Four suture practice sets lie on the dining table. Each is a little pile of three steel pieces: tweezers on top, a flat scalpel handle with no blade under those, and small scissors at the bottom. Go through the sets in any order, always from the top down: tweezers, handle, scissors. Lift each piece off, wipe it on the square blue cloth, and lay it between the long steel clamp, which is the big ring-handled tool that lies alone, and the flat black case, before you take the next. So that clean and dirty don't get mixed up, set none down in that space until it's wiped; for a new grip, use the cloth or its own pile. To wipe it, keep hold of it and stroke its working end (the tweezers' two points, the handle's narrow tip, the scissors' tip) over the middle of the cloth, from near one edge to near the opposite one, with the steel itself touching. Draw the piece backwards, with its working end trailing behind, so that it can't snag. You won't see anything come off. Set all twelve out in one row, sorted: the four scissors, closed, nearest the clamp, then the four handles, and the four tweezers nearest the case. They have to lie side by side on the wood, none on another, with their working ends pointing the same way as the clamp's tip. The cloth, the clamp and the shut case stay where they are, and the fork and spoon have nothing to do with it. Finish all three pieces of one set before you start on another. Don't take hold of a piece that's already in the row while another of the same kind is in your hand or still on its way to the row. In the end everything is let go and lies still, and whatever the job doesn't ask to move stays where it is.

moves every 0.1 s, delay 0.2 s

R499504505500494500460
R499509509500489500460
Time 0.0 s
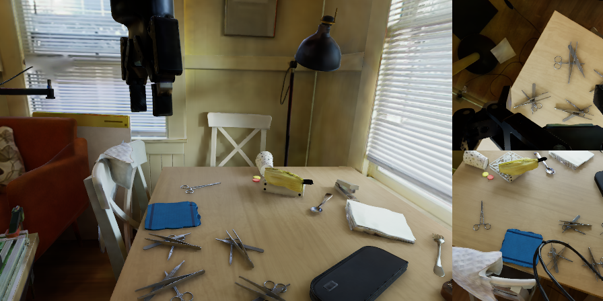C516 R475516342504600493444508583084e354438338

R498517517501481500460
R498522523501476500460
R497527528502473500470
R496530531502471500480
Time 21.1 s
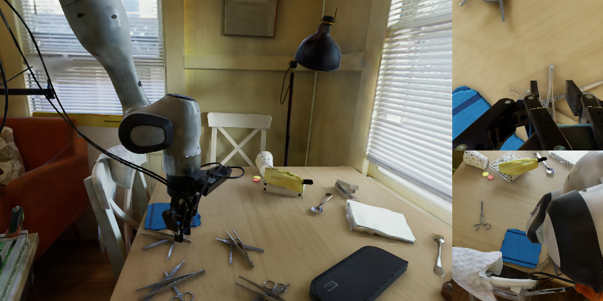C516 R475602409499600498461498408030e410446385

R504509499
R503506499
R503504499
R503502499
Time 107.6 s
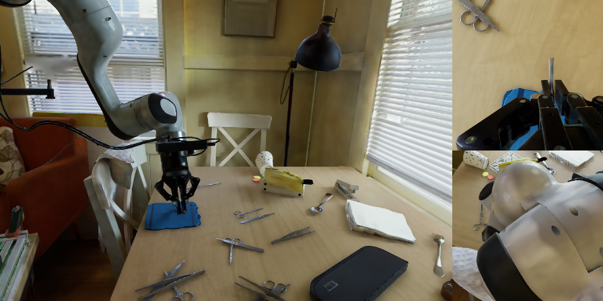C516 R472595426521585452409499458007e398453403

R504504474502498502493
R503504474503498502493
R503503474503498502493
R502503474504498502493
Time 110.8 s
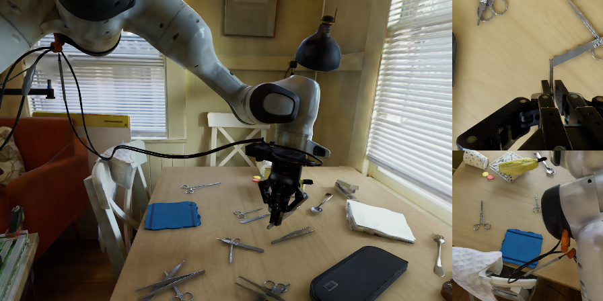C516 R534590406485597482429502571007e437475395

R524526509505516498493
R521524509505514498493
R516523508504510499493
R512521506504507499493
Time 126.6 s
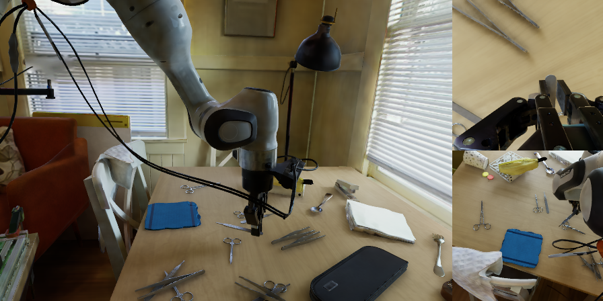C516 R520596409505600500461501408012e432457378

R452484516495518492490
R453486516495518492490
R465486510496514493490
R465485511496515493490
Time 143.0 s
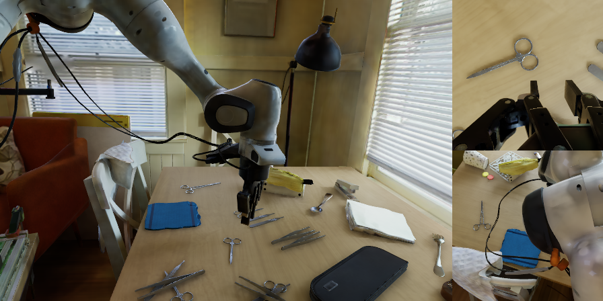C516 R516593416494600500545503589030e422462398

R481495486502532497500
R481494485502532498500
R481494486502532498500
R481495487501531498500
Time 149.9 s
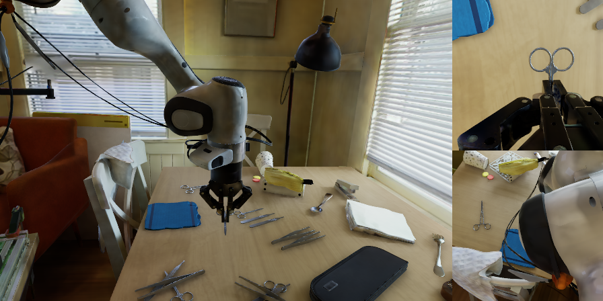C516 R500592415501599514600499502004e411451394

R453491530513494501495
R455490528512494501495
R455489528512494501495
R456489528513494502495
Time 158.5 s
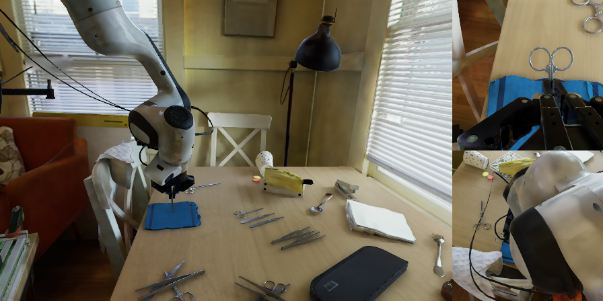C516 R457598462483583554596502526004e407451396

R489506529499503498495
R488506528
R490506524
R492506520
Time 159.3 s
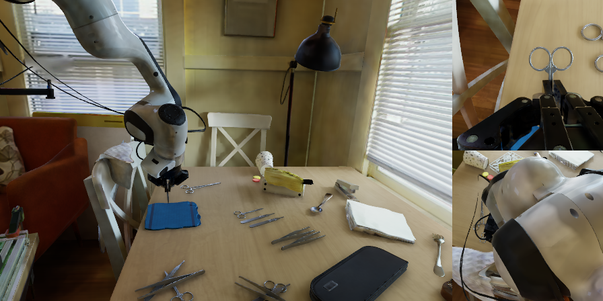C516 R451598476484583554597502526004e404453401

R513470499496484497495
R519477495496479497495
R523486492496476498495
R526492492495475498495
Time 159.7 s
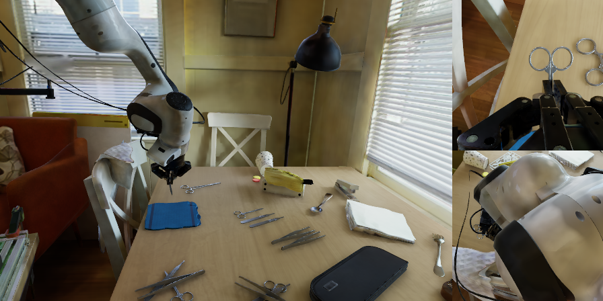C516 R453592478480585548593501536004e403452399

R529497493495474497495
R531502496495474496495
R531504498495472496495
R531505499496471495495e521523514
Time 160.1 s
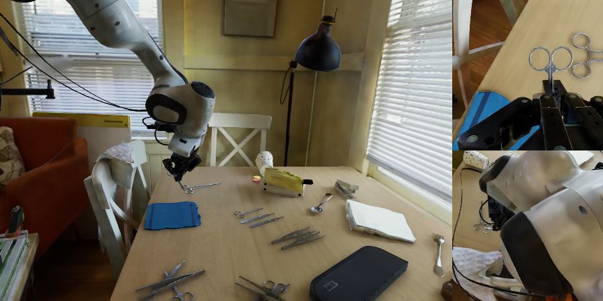C516 R461588474472589537582501558004e406453399

R532505499497471495495e522524514
R533504500497470495495
R532503501498470496495
R532502502498470495495
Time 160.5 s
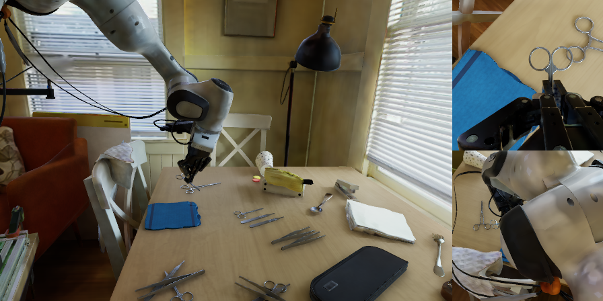C516 R471589471469592524564502577004e411458402

R532502502499470495495
R532502502499469495495
R532501501500469495495
R532501501500469495495
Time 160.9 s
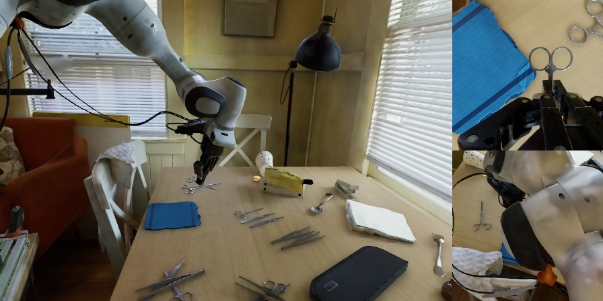C516 R480589469470595512541502591004e416463404

R532501501500469494495
R532501501500469494495
R532500501501469494495
R532500501501469495495
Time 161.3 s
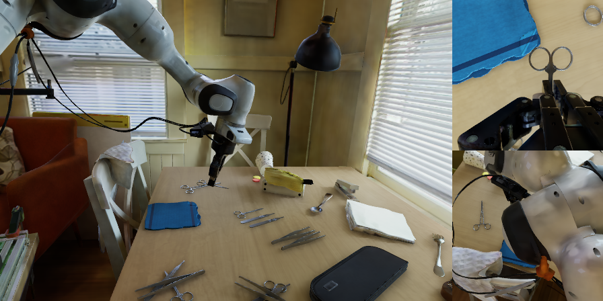C516 R490590467475597502514501599004e420468406

R532503501502469495495
R532506501502469495495
R531514502503469495495
R529520504503469494495
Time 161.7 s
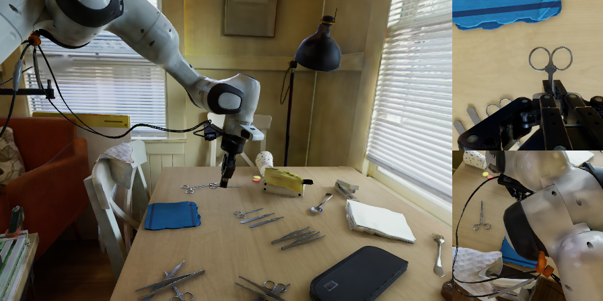C516 R500590465482598496487501599004e423472407

R521518507504476496495
R516521510504479496495
R513520511504481497495
R511518512504483497495
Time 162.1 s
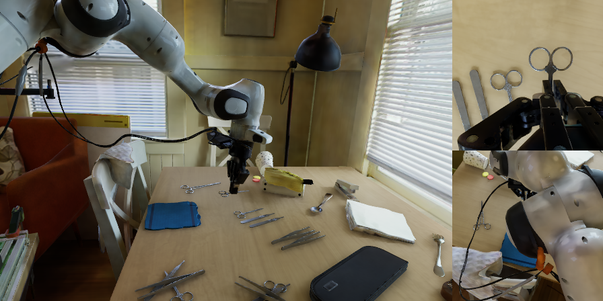C516 R508595462487599493463502593004e426477408

R508517512504488498495
R505515512504491498495
R503513512504494499495
R502511513503495499495
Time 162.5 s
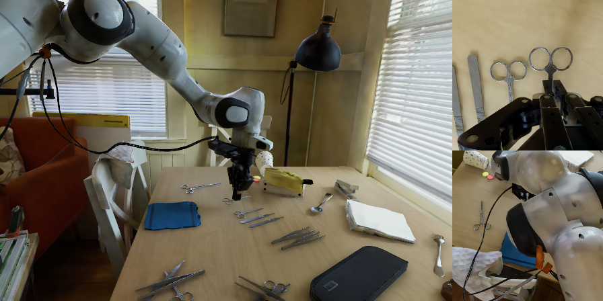C516 R510600462490599492453502588004e427480409

R501508513503495499495
R501507513503496499495
R501508513504496499495
R501507512504496499495
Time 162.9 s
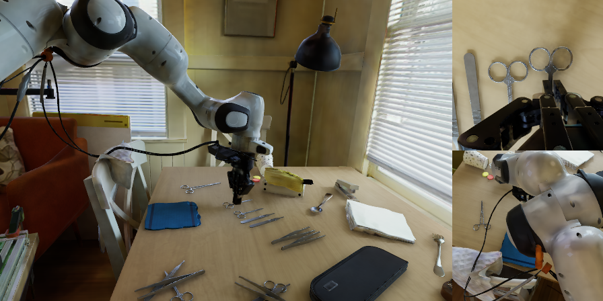C516 R511604462491599492452502588004e428482409

R501506512504496500495
R501505512503496500495
R501503513503496500495
R501502513504496500495
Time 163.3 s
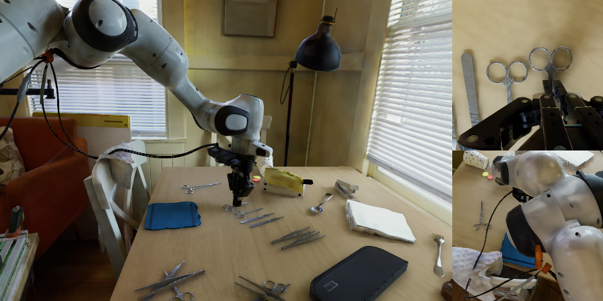C516 R511605462491599492452502588004e428483410

R500501513504496500495
R500501512504496500495
R500501512504496500495
R500501511503497500495
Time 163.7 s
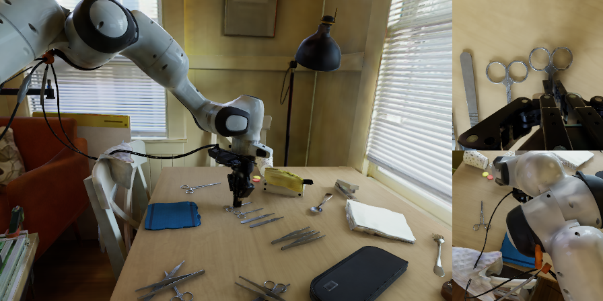C516 R511606462491599492451502587004e428483410

R500501508
R500501505
R500501503
hold
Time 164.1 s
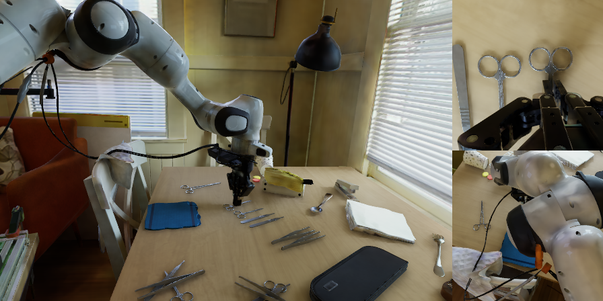C516 R511606465492599494449501586004e429484410

hold
hold
R499499500500500500520
R499499499500500500520
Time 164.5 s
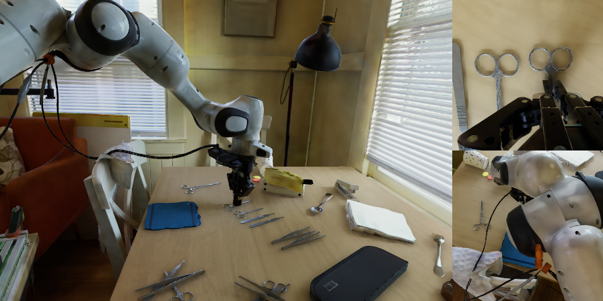C516 R511606465491599495449500586004e429484410

R499500499500500500519
R499500499500500500509
hold
hold
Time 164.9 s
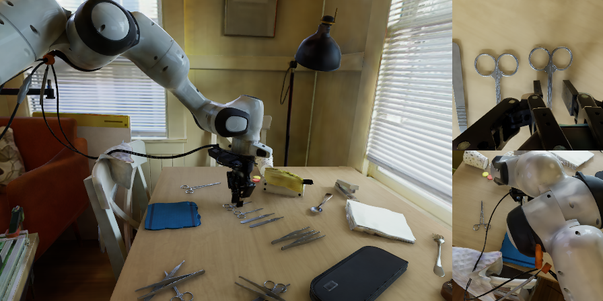C516 R511606465491599495449500586024e429484410

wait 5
R499493499
R499486499
R499475499
R499464499
R494454489499506500506
R487449477499512501506
R479452464498517501506
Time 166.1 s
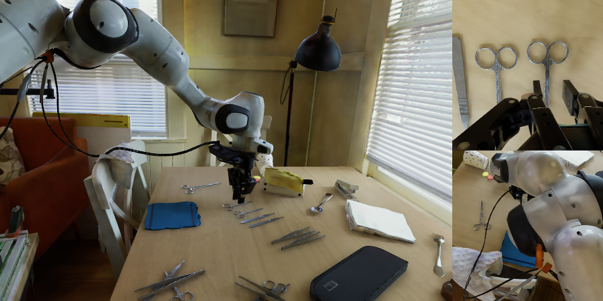C516 R512602467493600497449499586024e428482409

R472457456498521502500
R468465456498521502500
R466473454499521501500
R466480453500521500500
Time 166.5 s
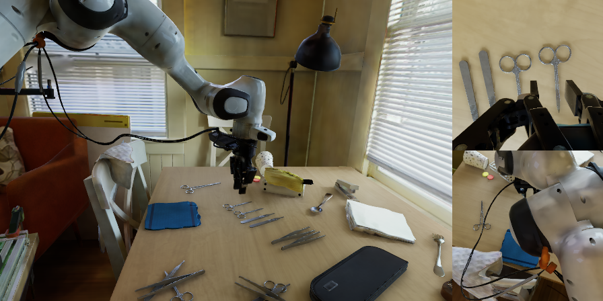C516 R512591459493600498461499592031e424472405

R467484452500521499500
R466487451500522499500
R466489451500522499500
R467490453500522499500
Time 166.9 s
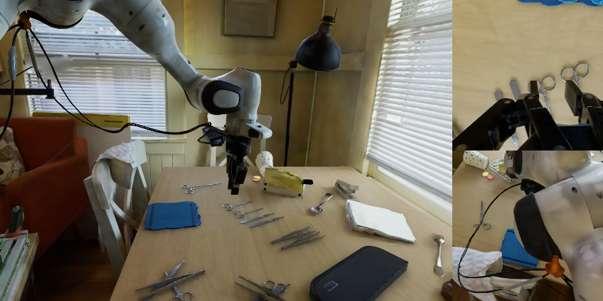C516 R506587446493600498478500598031e419461400

R467491453501522499500
R467491454501522499500
R468491456501521499500
R468490456501521499500
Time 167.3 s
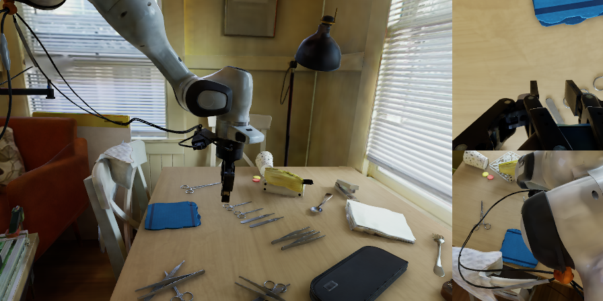C516 R500586432494600499497501600031e414453394

R468490456501522499500
R469490457501521499500
R469490457501521499500
R469490457501521499500
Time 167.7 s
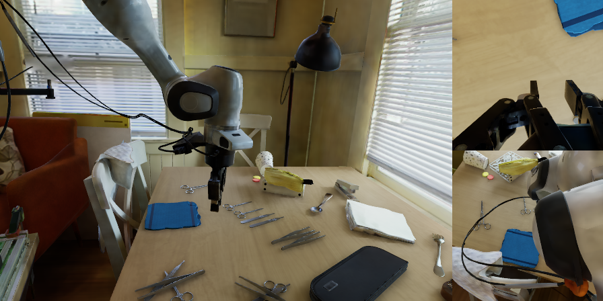C516 R494586419495600500517501599031e410447388

R470490458500520499500
R470490457500520499500
R470490458500520499500
R471491460501520499500
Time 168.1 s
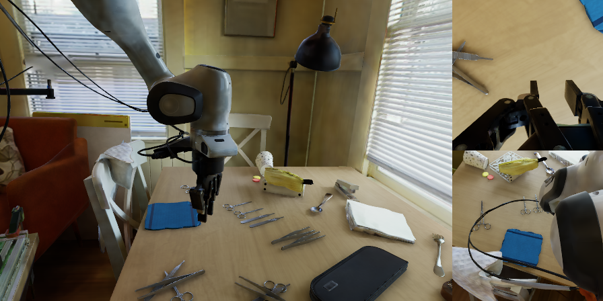C516 R488586405497600500536501593031e406442380

R470491460502520499500
R470491460502520499500
R471491462502520499500
R473491467503519499500
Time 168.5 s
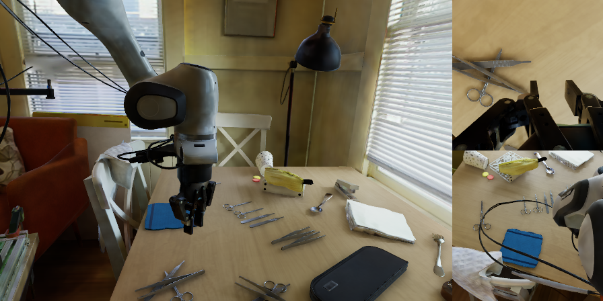C516 R483586391498600499553502585031e403438371

R475491474503518499500
R479492479503516499500
R483492483503514499500
R487493487503511499500
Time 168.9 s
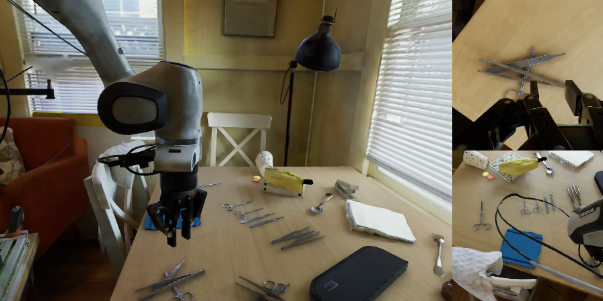C516 R477586379499600498567502574031e400436360

R490493489503510499500
R492494491502509499500
R493494491502509499500
R493494492501509499500
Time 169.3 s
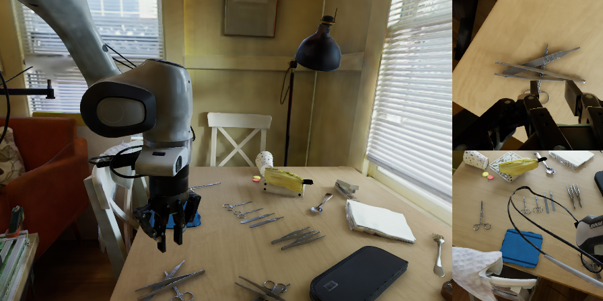C516 R473585375500600499574501567031e398435353

R493494492501508499500
R493494492501508499500
R494494495502506500500
R496494498502528499500
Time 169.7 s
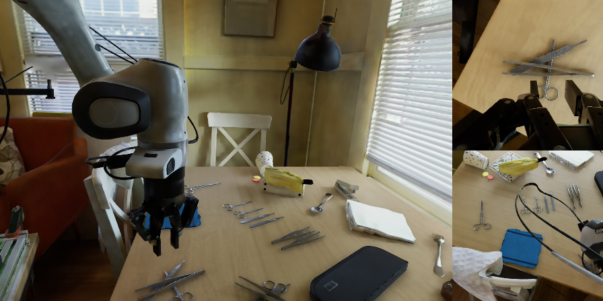C516 R472585371500600499579501562031e397434350

R497495500501549499500
R497495502501566499500
R497495503501574500500
R498496503501578500500
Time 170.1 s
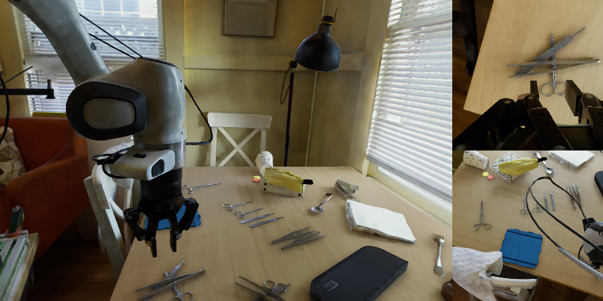C516 R472585370500600499593500537031e396434348

R498496502501580500500
R498496502501581500500
R498497501501581500500
R498498501501558500500
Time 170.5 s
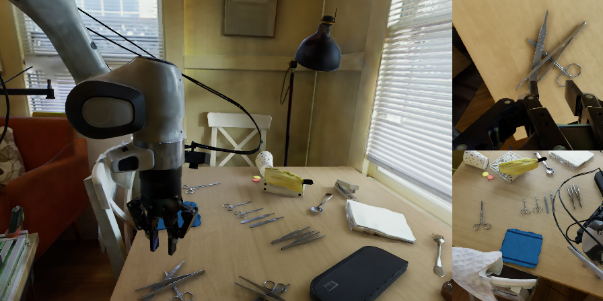C516 R471584370500600499593500463031e395434349

R498498501500535500500
R499498501500517500500
R499498501500509500500
R499498500500506500500
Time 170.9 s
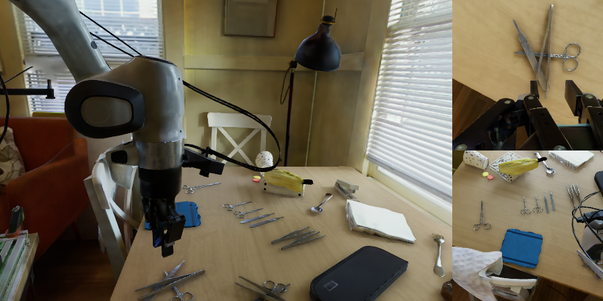C516 R471584370500600499560500420031e395434349

R499498500500504500500
hold
hold
hold
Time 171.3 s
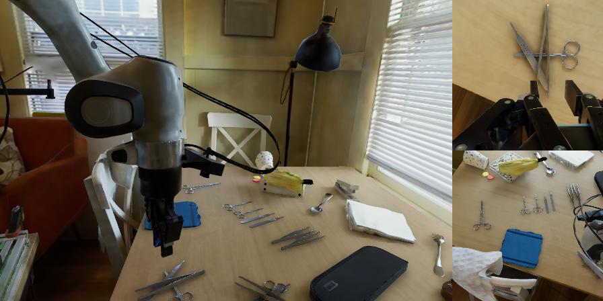C516 R471584370500600499556499417031e395434349

hold
hold
hold
hold
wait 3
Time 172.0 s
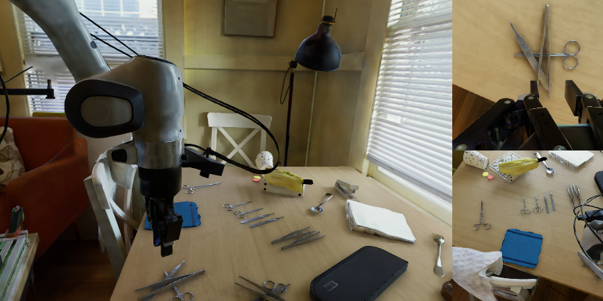C516 R471584371500600499555500417031e394434349

hold
hold
hold
hold
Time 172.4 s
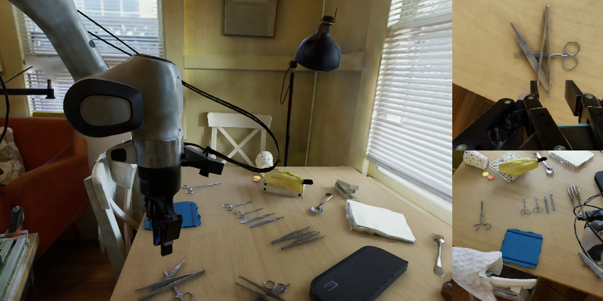C516 R471584371500600500556500417031e394434349

R510510505
R521519510500501500500
R526524513
R536532514498499499500
R542537514496498499500
R542538512496498499500
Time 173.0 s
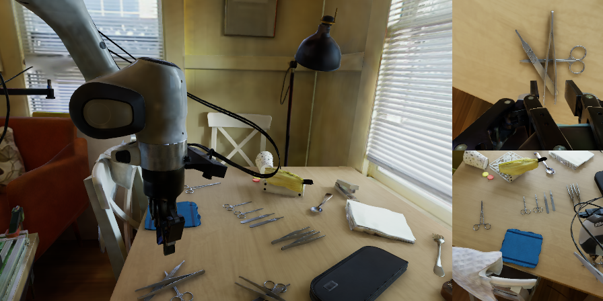C516 R473585374499600503552503415031e397435353

R534541506495497498500
R525541500496497498500
R517539495496496498500
R513532494497497498500
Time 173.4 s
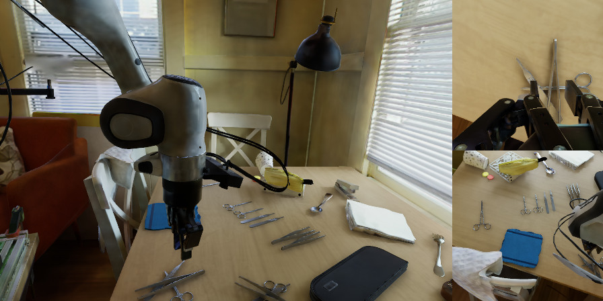C516 R480593379498600503551503414031e407439366

R512527494498497498500
R512524496498497498500
R512522496498497498500
R511521496498497497500
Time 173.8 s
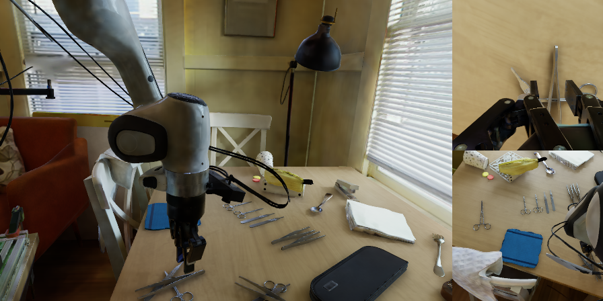C516 R481600378498600501552502414031e413443372

R510520496498497497500
R510519496498497498500
R509517495498497498500
R510516496498497498500
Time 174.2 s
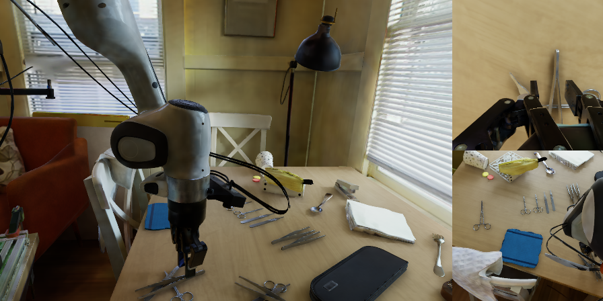C516 R481603378498600501552502414031e416444374

R509515496499497498500
R509515496499497498500
R509514495498497497500
R509513495498498497500
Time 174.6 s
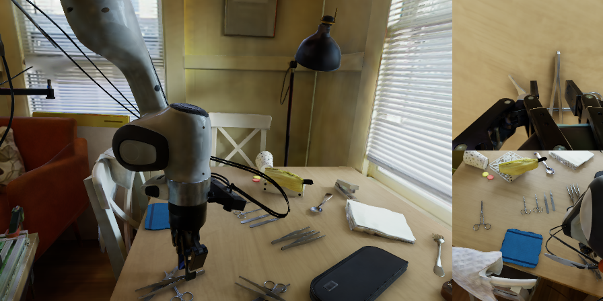C516 R482604378498600501552502415031e417445375

R508513496498498497500
R507512496498498498500
R507512496498497498500
R507511496498497499500
